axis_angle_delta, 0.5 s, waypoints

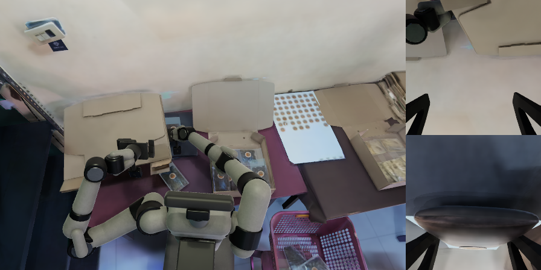R 539 188 52, 49 23 -84, -25 96 12, 70. L 281 252 415, 79 -3 -61, 0 100 -4, 89. Camera -181 -17 1263, 51 3 -86, 7 -100 1

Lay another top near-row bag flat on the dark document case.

right position: -0.2 0.0 -0.2; rotation: 0.75 0.37 -0.55 0.2; gripper: 8.8
left gripper: 9.0
